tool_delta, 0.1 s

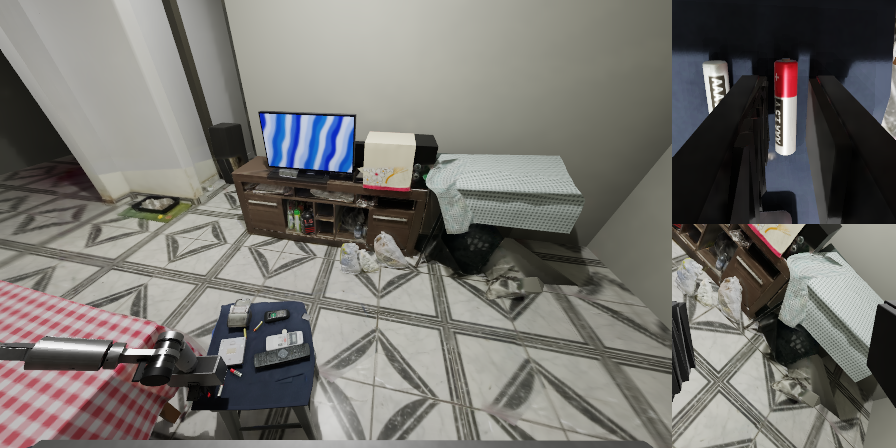R 516 59 269, -1 47 88, 77 -57 30, 72. L -396 812 279, -4 100 3, -100 -4 -5, 15. Base. Camera 822, 0 58 81, 100 1 0

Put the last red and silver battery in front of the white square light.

L499500496500500500499
